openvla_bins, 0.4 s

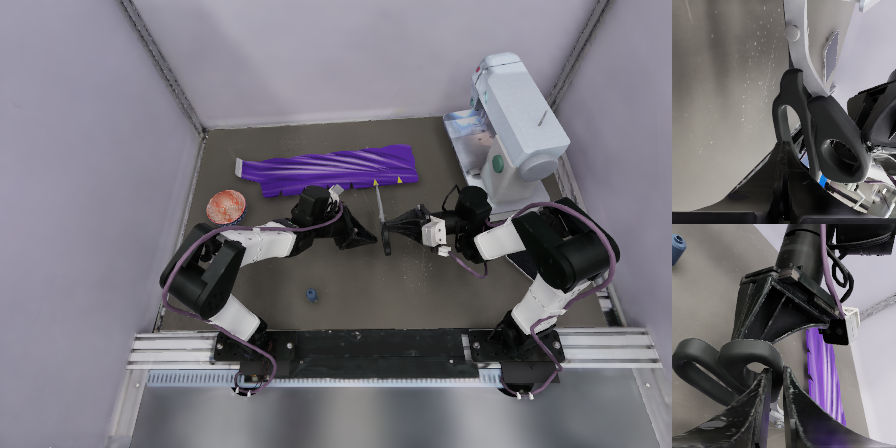R 129 7 880, -99 15 3, -16 -95 -27, 10. L 89 33 925, 85 -1 52, 43 -56 -71, 0. Camera 932, -10 -49 -87

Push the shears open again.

128 129 129 127 128 128 0 128 129 128 128 128 128 0
